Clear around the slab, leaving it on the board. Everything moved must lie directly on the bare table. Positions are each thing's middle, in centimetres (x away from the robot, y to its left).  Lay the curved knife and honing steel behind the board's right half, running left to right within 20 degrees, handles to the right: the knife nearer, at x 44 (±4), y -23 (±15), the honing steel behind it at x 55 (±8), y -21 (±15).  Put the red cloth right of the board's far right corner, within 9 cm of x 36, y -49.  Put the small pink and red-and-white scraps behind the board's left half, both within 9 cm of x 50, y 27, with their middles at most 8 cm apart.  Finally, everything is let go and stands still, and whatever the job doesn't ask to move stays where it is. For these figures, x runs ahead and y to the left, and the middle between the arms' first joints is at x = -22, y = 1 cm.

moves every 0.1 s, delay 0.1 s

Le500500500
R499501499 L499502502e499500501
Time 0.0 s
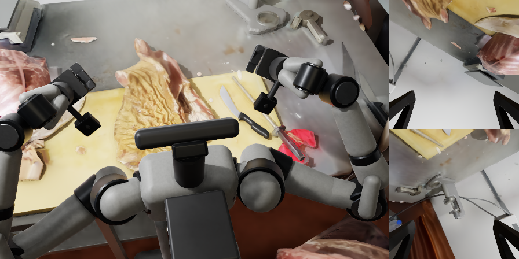C554 R550670422486563576408462513089e604700343 L427671400487563577421541453089e406700306

R499501499 L498502505499500498500e498500503
L497502508499501497500e497499505
L497501510499501496500e496498507
L496500512499501496500e495498509
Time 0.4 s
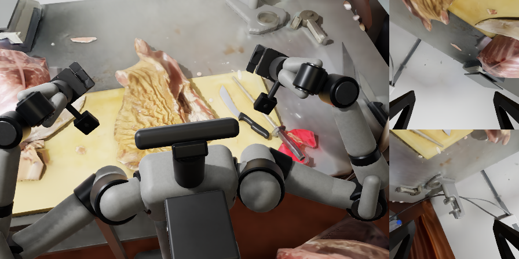C554 R550670422486563576408462513089e604700343 L426672403490564576422543454089e405700307

L496501514499501496500e494497510
L496500516499501495500e494497511
L496501517499501494500e493496512
L495501519498501494500e493495514
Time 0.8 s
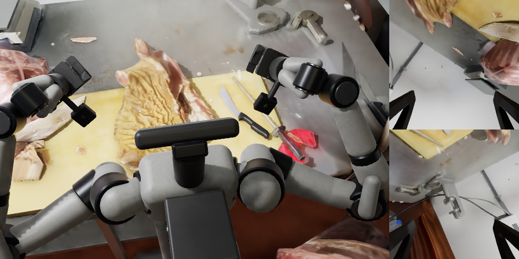C554 R550670422486563576408462513089e604700343 L424673409496567575425547454089e402699312

L495503521498501494500e492494515
L496503522498502494500e492493516
L497504523497502494500e492492516
L497506524496501495500e492490517
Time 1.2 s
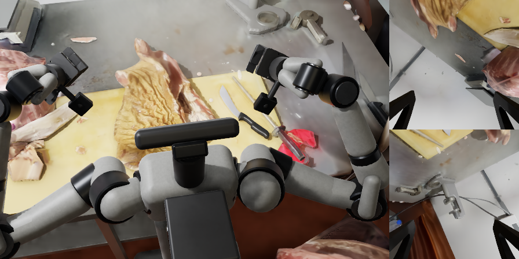C554 R550670422485563576408462513089e604700343 L422676418504570571428552453089e399696317

L498507524496501495500e492489517
L499508524496501495500e493489517
L499510525495501495500e493488517
L500511524495501496500e494487517
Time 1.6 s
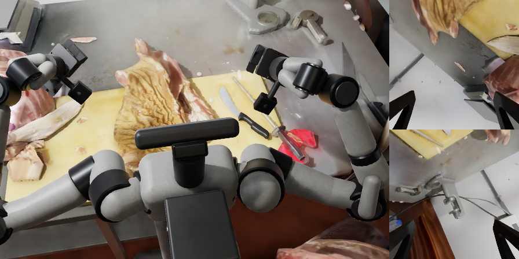C554 R550670422485563576408462513089e604700343 L422681428512575565432554451089e396692324

L500512523494500496500e494486516
L501514521494500496500e495485515
L501516520494499497500e496484514
L500518518493499498500e496483513
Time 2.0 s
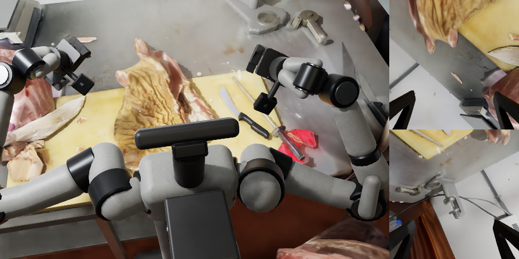C554 R550670422485563576408462513089e604700343 L422689437517580558435553446089e394687330

L500520516492499499500e497483513
L500520514493499499500e498482512
L500521510493499500500e499482509
L498523507492498501500e499482508
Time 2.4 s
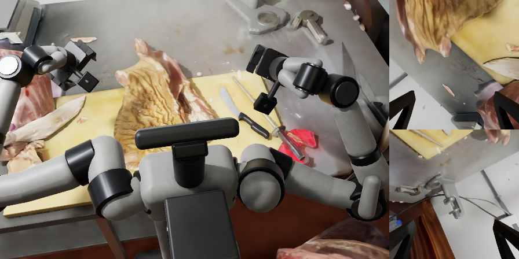C554 R550670422485563576408462513089e604700343 L422699441518585549436548440089e393682335

L498524504492498501500e500482507
L497524502493498501500e501481505
L495524499493497502500e501481504
L493525495492497503500e502482503
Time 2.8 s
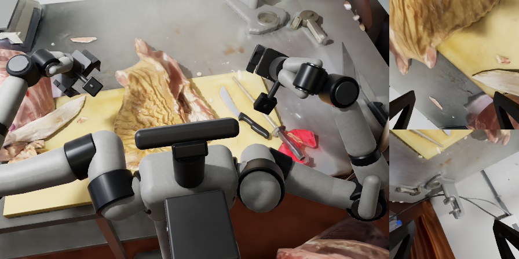C554 R550670422485563576408462513089e604700343 L422713442517592536438538432089e393674337

L493525492492497503500e502483502
L492524490493497503500e503483500
L491523487493497503500e503483499
L490523484493497504500e503484497
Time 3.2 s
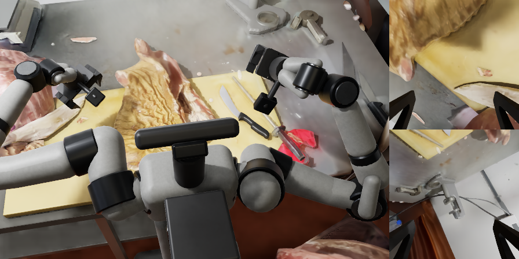C554 R550670422485563576408462513089e604700343 L419725436513596525439527426089e394668338

L489522483493497504500e503485497
L489521481494497504500e504486496
L489518481495497504500e504486495
L490517479494497504500e504487495
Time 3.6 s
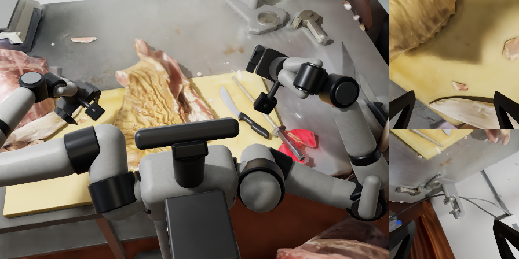C554 R550670422485563576408462513089e604700343 L416734429508598516440517422089e395663337

L490517479494497503500e504489495
L488515480496497503500e504490494
L489513481496498503500e503490494
L491512480496498503500e503492494
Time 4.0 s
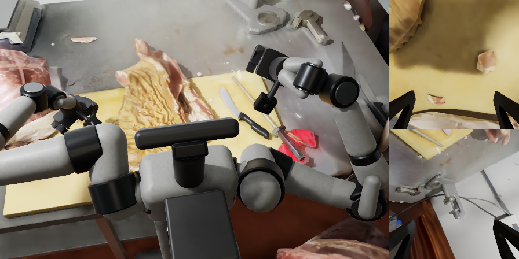C554 R550670422485563576408462513089e604700343 L413743418504600506442507419089e397659334

L493510483497498503500e503493495
L494509484497498503500e503493495
L496508486497499501500e502495496
L495504491e502496497
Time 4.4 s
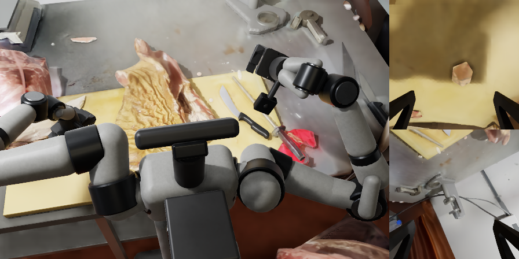C554 R550670422485563576408462513089e604700343 L411747412501600501444502417089e398657333

L495503493499499501500e501497497
L498503494e501498498
L499502497e501499500
L499501498
